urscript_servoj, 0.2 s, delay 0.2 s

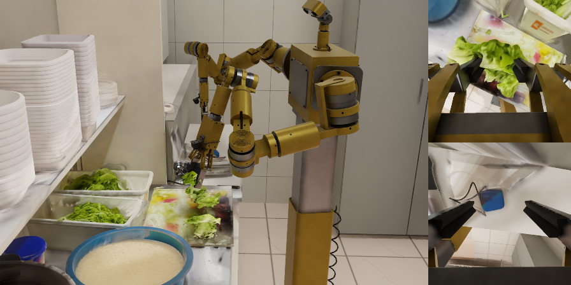R joints -54 34 89 -113 74 136 44, 364 -462 89, -1 1 -100, 0 -100 -1, 91. L joints 11 68 -30 -108 -66 126 -106, 468 326 149, 32 11 -94, 34 -94 1, 50. Camera 556 1836 842, -10 -93 -34, -99 10 0
servoj([-0.9420, 0.5980, 1.5468, -1.9736, 1.2942, 2.3692, 0.7669]) # right
rq_move(0) # right
servoj([0.1952, 1.1823, -0.5283, -1.8790, -1.1443, 2.1920, -1.8482]) # left
rq_move(115) # left

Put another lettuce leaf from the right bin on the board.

servoj([0.2121, 1.1516, -0.5041, -1.9453, -1.1824, 2.1797, -1.9289]) # left
rq_move(117) # left
